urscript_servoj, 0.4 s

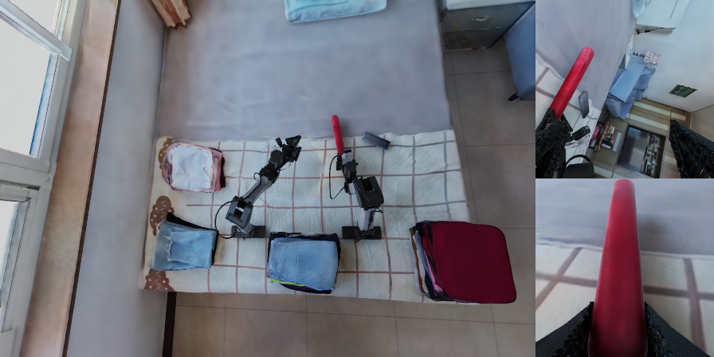R joints 11 118 34 58 1 2, 443 -231 23, 89 14 -43, 15 -99 -1, 40. L joints -30 101 64 23 12 -99, 445 11 235, 72 -66 -24, 31 -1 95, 93. Camera 3 -7 1459, 21 14 -97, 1 -99 -14
servoj([0.1943, 2.0584, 0.6001, 1.0165, 0.0247, 0.0369]) # right
rq_move(146) # right
servoj([-0.5227, 1.7600, 1.1191, 0.4012, 0.2016, -1.7212]) # left
rq_move(4) # left

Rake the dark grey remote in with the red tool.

servoj([0.1972, 2.0713, 0.6086, 1.0136, 0.0100, 0.0201]) # right
rq_move(255) # right
rq_move(3) # left
